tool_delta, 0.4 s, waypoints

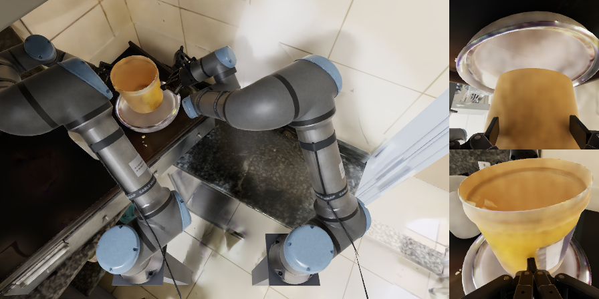R -254 793 735, -84 54 5, 6 0 100, 0. L -424 795 743, 82 57 -4, 5 0 100, 88. Camera 1134, -1 87 49, 100 1 0

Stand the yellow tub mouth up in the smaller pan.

R499499506501500499500 L504499504501500499499
